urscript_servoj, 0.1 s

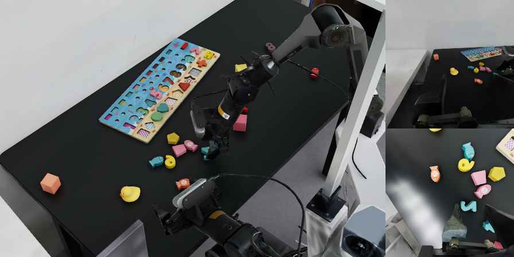R joints 49 112 -64 -1 23 -3, 275 27 37, 22 29 -93, 79 -62 0, 53. L joints -7 -1 3 -3 19 2, 175 270 170, 94 -15 -31, -16 -99 -1, 100. Camera -267 723 1117, 43 -50 -75, -77 -64 -1
servoj([0.8612, 1.9590, -1.1123, -0.0197, 0.4060, -0.0491]) # right
rq_move(120) # right
servoj([-0.1292, -0.0242, 0.0450, -0.0591, 0.3389, 0.0394]) # left
rq_move(0) # left

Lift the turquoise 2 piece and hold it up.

servoj([0.8612, 1.9597, -1.1116, -0.0229, 0.4035, -0.0482]) # right
rq_move(123) # right
